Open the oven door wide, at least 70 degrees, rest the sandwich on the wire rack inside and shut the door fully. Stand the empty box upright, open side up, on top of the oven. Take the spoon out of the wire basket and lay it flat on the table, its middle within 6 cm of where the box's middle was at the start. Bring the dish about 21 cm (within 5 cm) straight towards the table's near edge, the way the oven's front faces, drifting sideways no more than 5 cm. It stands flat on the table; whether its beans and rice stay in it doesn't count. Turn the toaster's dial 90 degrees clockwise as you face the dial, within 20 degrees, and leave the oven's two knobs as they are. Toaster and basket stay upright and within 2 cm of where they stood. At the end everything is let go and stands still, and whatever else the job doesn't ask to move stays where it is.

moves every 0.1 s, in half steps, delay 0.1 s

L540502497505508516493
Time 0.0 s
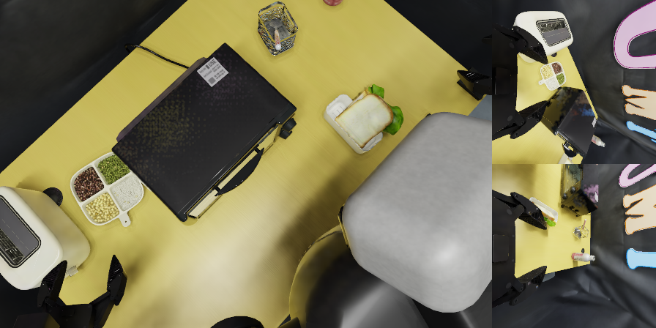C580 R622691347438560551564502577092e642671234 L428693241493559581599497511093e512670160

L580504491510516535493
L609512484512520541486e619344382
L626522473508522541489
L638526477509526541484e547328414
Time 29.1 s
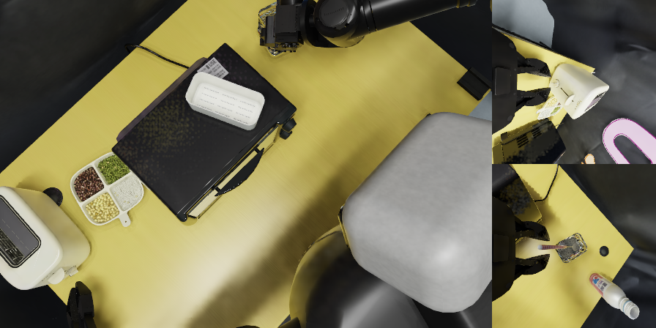C580 R525718366500595531600501497033e601618336 L403735218461540583559442556027e452629157

R500504500500500500469
R501500498500500500480
R501500498500500500488
R501500498500500500488
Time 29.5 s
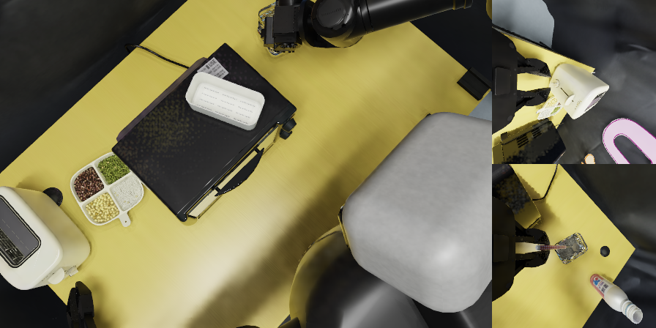C580 R524720366500595531600501497013e601618336 L403735218461540583559442556027e452629157

R501500498500500500488
hold
R501476498
R500452496
R495410493
R495382488
R502378480505496503490
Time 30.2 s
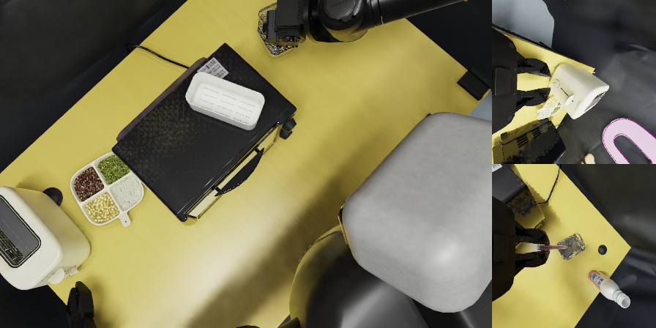C580 R525708364502595531600499497013e604613337 L403735218461540583559442556027e452629157

R514388471509492505490
R547454443521480507490e576482494
R573510428535472510490
R596554399531468506490
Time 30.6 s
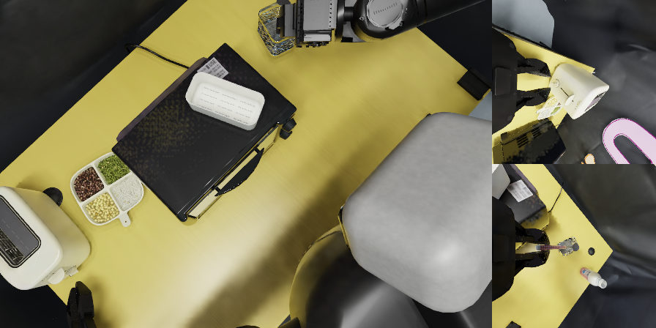C580 R531691358493589544600504506013e616607336 L403735218461540583559442556027e452629157

R595560397531468506490
R596566399529470505490
R600576400529470505490
R603588399521476503490
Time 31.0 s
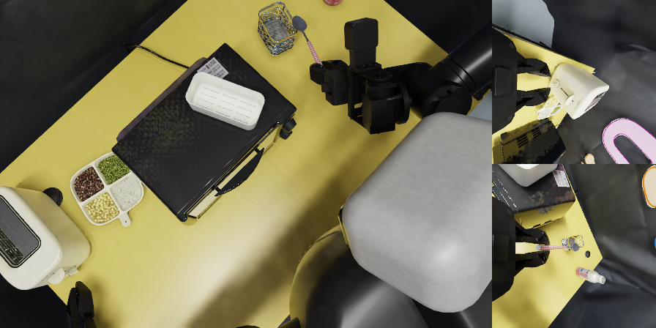C580 R547700342476574563595506529013e630616333 L403735218461540583559442556027e452629157

R606598396517482502490
R606606401513486500490
R599608410511488497490
R588602418513488498490e554588429
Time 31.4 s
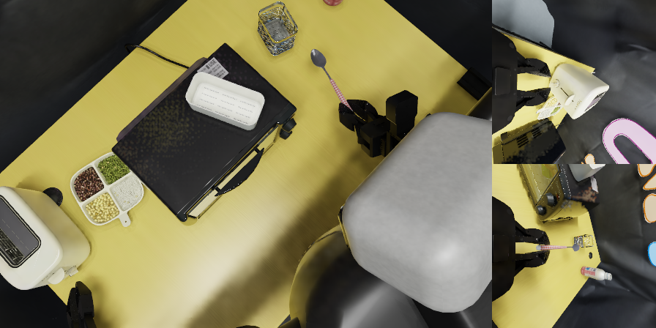C580 R565716324465563569591505542013e639634325 L403735218461540583559442556027e452629157

R581598421513486500490e555584420
R582592433512490500490
R568582437511490501490
R535546460504494500490e517536457
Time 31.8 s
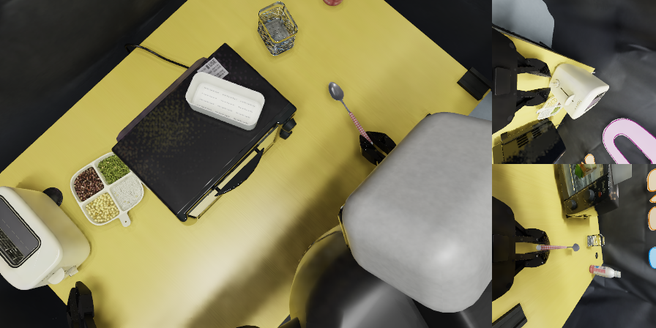C580 R580734310457555572586501550013e646650312 L403735218461540583559442556027e452629157

R513518484e517508477
hold
hold
hold
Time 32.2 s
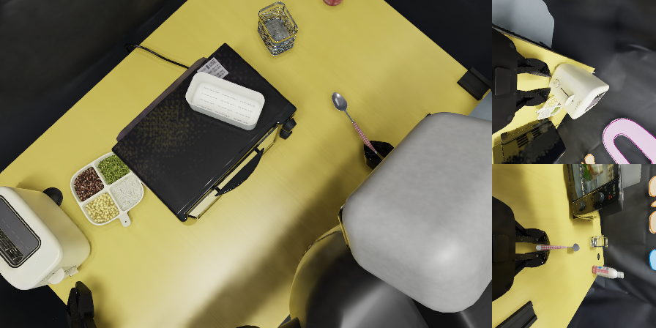C580 R583738307456554572585500552013e648654307 L403735218461540583559442556027e452629157

hold
R500522500
R500542500
R498538499e505522473
R498524499e519512469
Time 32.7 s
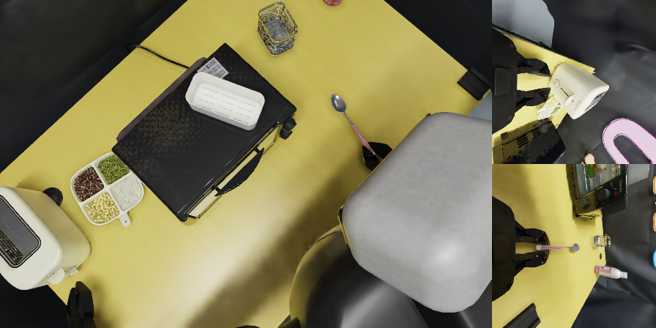C580 R583743307456555571585501552013e647656306 L403735218461540583559442556027e452629157

R506514501501502498520
R504506502501502498520
R500502500500500500517
R498502499500500500507e511500488
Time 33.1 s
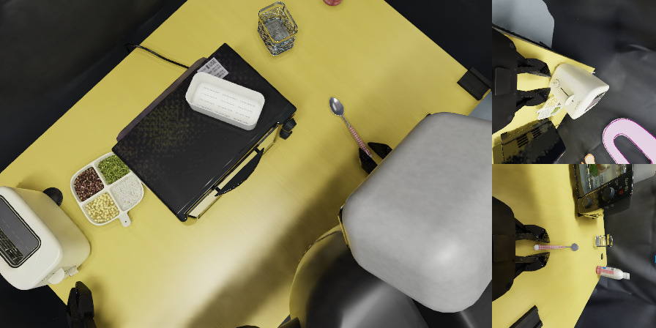C580 R583745307457555572586500552027e649657303 L403735218461540583559442556027e452629157

Re511500488
R504500502
hold
hold
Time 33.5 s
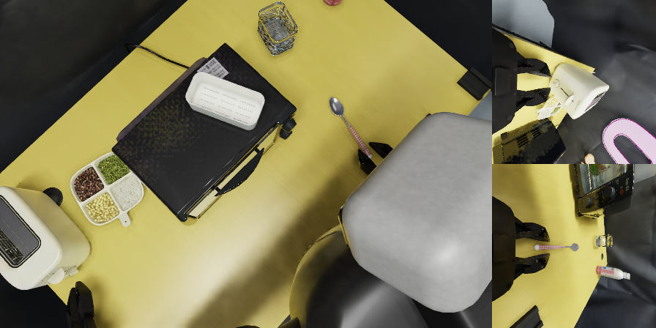C580 R583745307457555572586500552031e650657302 L403735218461540583559442556027e452629157

hold
hold
hold
hold
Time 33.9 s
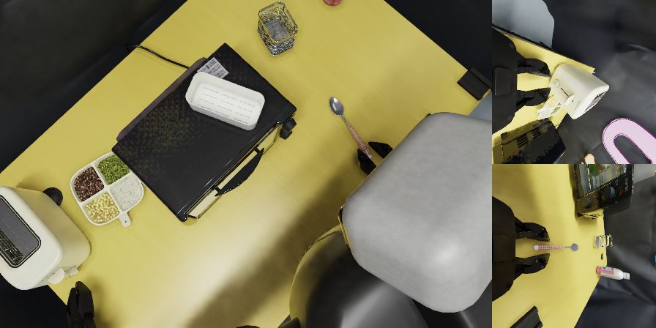C580 R583745307457555572586500552031e650657302 L403735218461540583559442556027e452629157

hold
R503474495 L494508519
R507450488 L488516539500498500500
R511424481 L483514541500498500491
R515412476e561440483 L486512531500500500491
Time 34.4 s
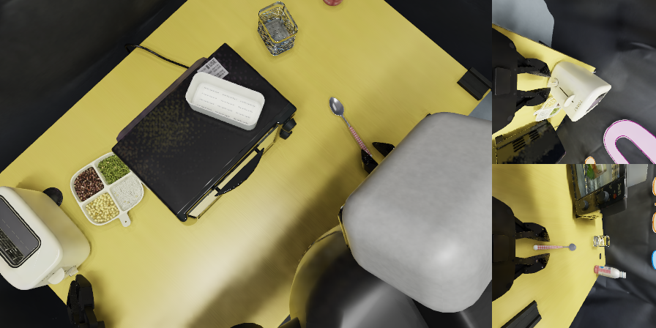C580 R584738305457555572586500552031e654653302 L402737223460541582558442557026e452631157

R517414473e563440475 L491508513499500502476
R520420472 L497502501500500500480
R509454484 L497498501500500500489
R503486495
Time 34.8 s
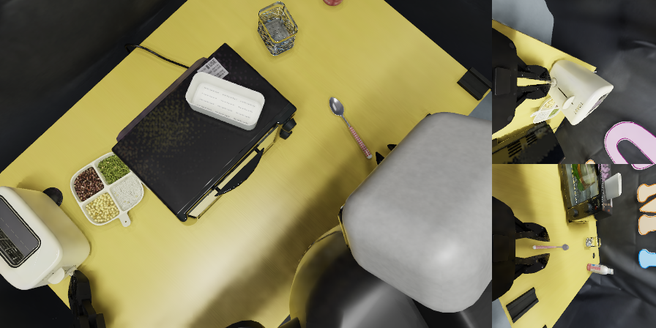C580 R587722300457554572586500552031e664642299 L401739226460541582558442557005e453633158

hold
hold
hold
L497498501487500516496
L498500499473500529496
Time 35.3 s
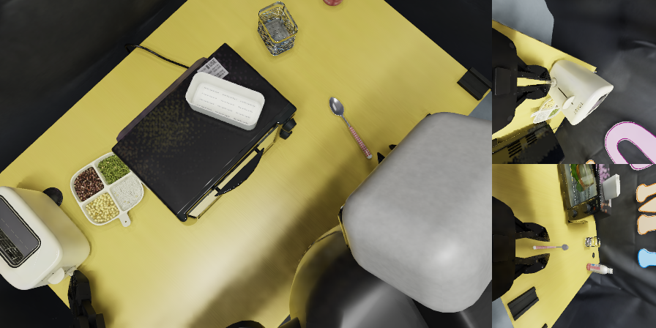C580 R587721299457555572586500552031e664641299 L400739225459542581560445558005e452633158

L498500499466500534496
L498500499464500537496
L500500500464500537496
L500500500463500539496
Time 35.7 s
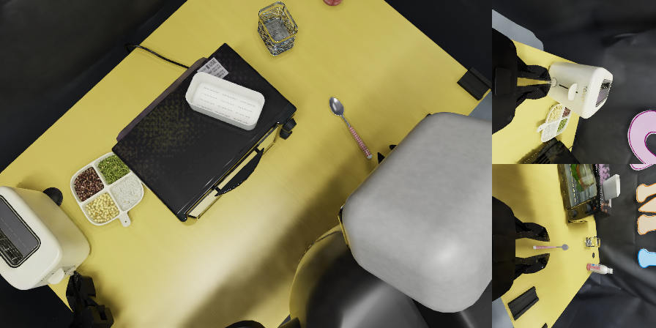C580 R588721299457555572586500552031e664641299 L400739225447549569570479568005e450631160

L498498499463500539496
L498498499464500537496
L499500502462500536496
L499500502461500538496
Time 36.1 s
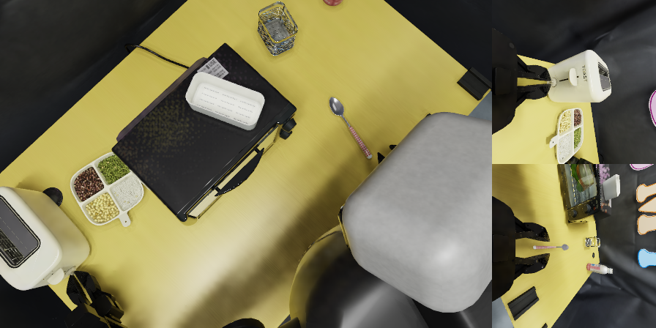C580 R588721299457555572586500552031e664641299 L399739224432549555570520568005e448632162

L498498504463500539496e508516498
L500498504464500537496
L500498504464498537496
L500498504463500539496
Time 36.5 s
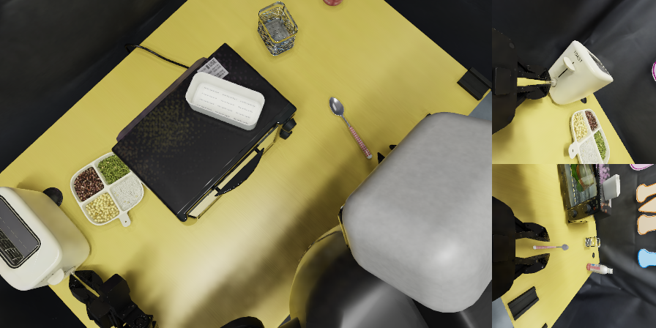C580 R588721299457555572586500552031e664641299 L399738223419542541559558556005e449635163

L500498504467500535496
L502498505471498532496
L503498506483498518518
L503500506497500505518e515514492
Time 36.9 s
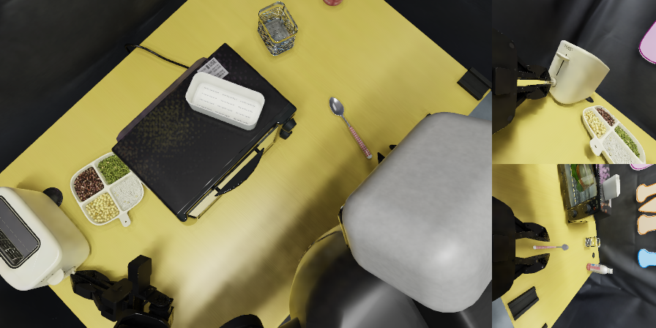C580 R588721299457555572586500552031e664641299 L398738223410530532541582540006e453643163

L503500504502502501514e512506491
L498498499502500501506
hold
hold
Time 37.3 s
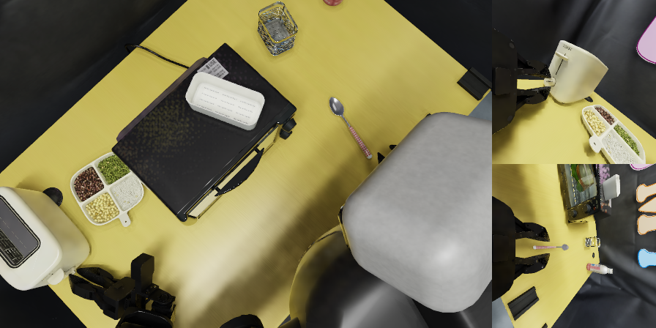C580 R588721299457555572586500552031e664641299 L399738224410529533541582539021e454644162

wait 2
L530490491
L560480482
L572484501502500480500
L568488521504498463500e471440498
L553476549510500456500e453424520
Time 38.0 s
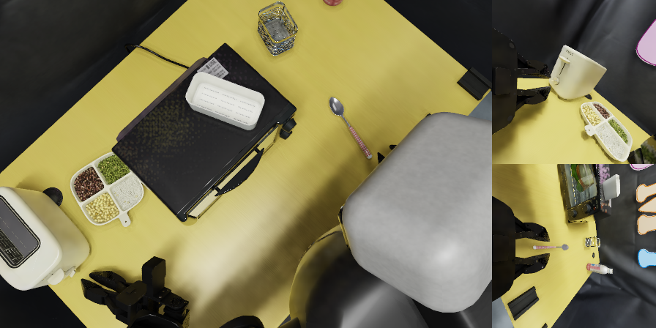C580 R588721299457555572586500552031e664641299 L409735223412536531546578541022e451638163

L548476558512498449500
L543474567512500449500
L546476570512502449500
L547480564509504450500
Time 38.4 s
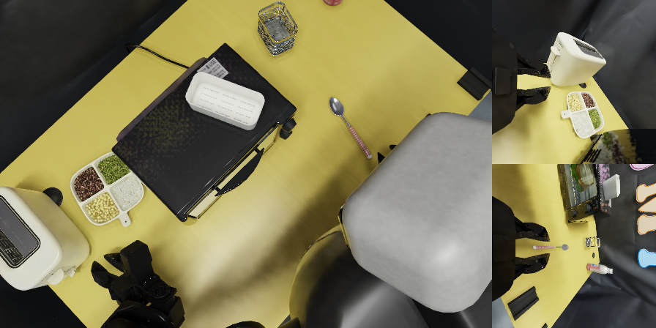C580 R588721299457555572586500552031e664641299 L418731235429562533569552550022e439619175

L546480557508502452500
L536486551510500453500
L531494548511498451500
L516526543509498459522
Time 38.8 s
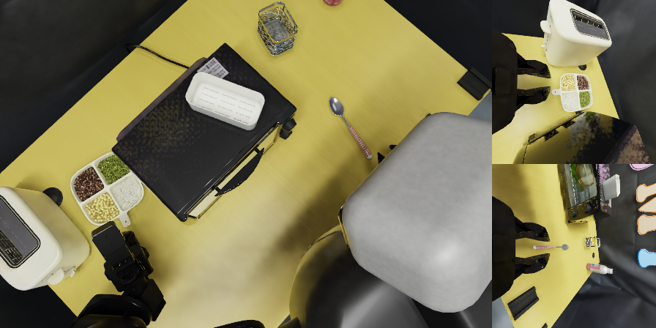C580 R588721299457555572586500552031e664641299 L428729247457582539583518553022e433601194

L507556542506498467522
L499542522503498481516
L498510508503498495506
hold
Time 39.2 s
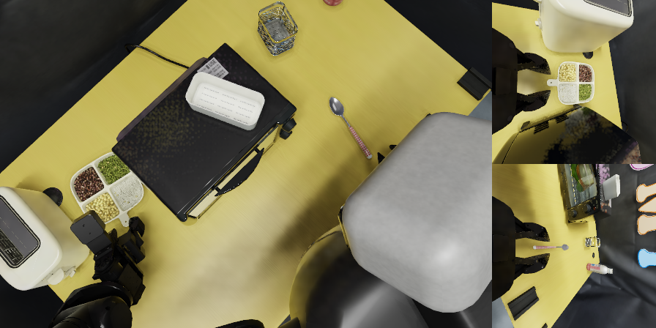C580 R588721299457555572586500552031e664641299 L429736254473587542584500554042e433602193

L502504496
L504502497
L504502497
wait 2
L498528504
L494554511
L488554514500500500495
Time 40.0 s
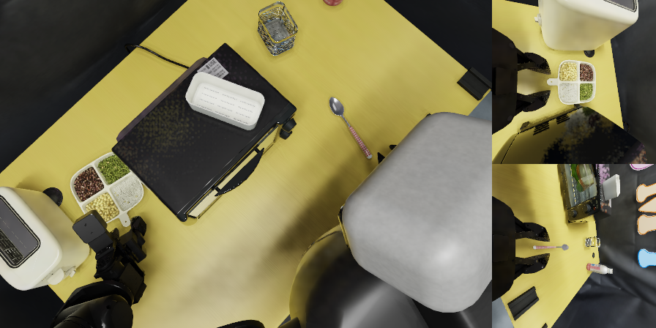C580 R588721299457555572586500552031e664641299 L430740254474587542584499554043e433605192

L486540517502498501495
L491518513501500503460
L498504504500500500460
L499500502500500500472
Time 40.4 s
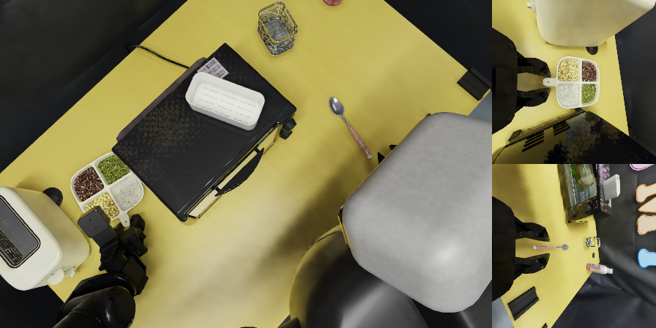C580 R588721299457555572586500552031e664641299 L428746256473587542584499555026e433614189

L500500500500500500478
L500500500500500500478
L500500500500500500478
L508500481
L517500464
L542500443
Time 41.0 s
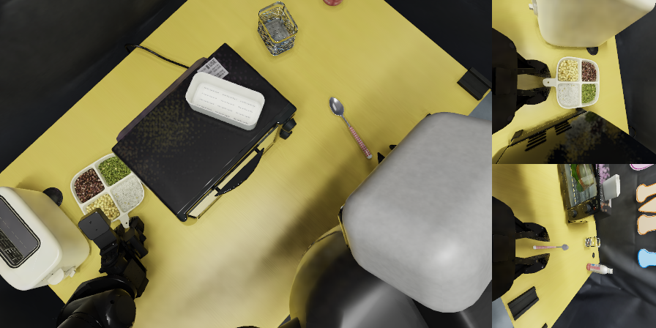C580 R588721299457555572586500552031e664641299 L429746254473587542584499554023e433614187

L562500431
L576502423
L574502422
L575502425
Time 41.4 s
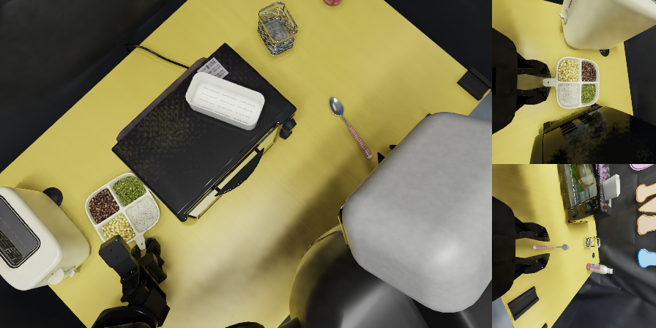C580 R588721299457555572586500552031e664641299 L440746241473586543584499554023e435614182

L577504421
L578504419
L576502418
L560502435
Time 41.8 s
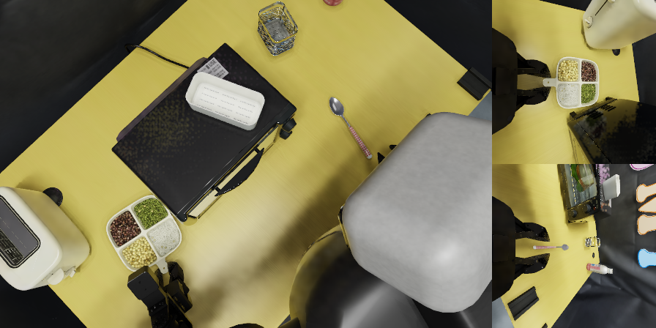C580 R588721299457555572586500552031e664641299 L455746226473586543584500554023e437617177

L546502450
L523502474500498500522
L508502489500500500522
L500500496500500500519
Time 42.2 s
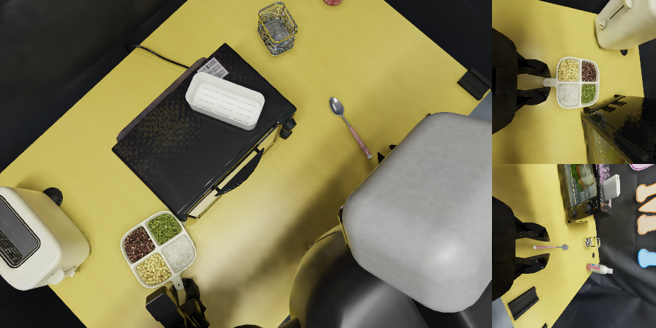C580 R588721299457555572586500552031e664641299 L463746218473587542584499555030e440620171

L499500497500500500508
hold
hold
hold
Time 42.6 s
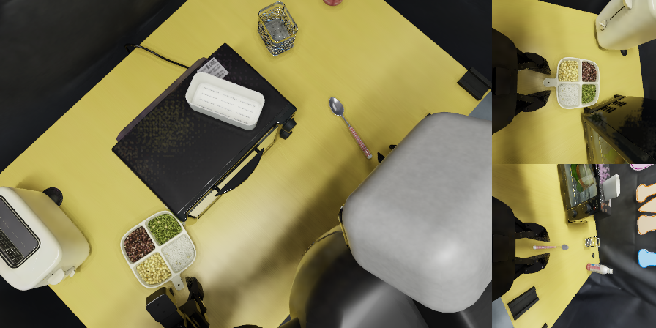C580 R588721299457555572586500552031e664641299 L463746217473587542584499555043e440620172

L503470495
L507438492
L515418485
L516408479
L512446482
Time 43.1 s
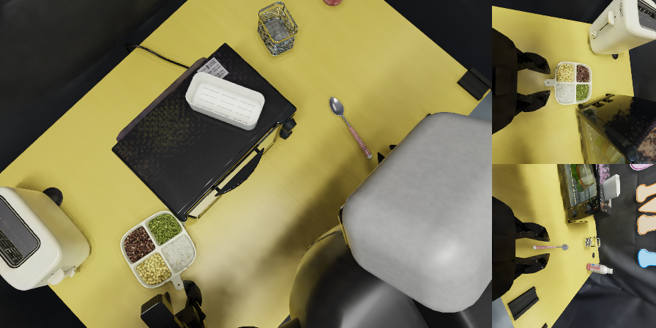C580 R588721299457555572586500552031e664641299 L463732216472586544584499555043e435614182

L506488489
hold
hold
hold
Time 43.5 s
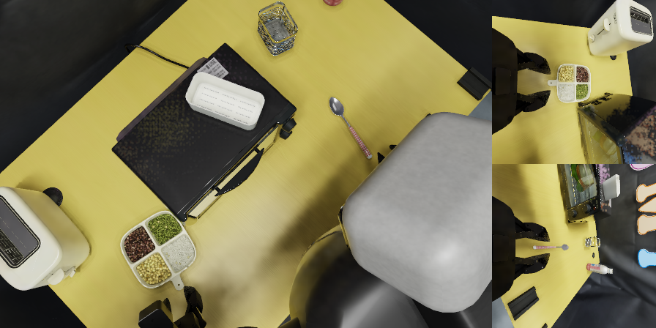C580 R588721299457555572586500552031e664641299 L464728214473587542584499554043e433611188

hold
hold
hold
hold
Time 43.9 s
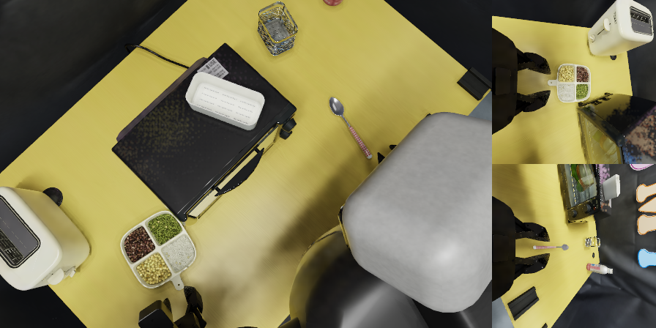C580 R588721299457555572586500552031e664641299 L464728214473587542584499554043e433611188

hold
hold
hold
hold
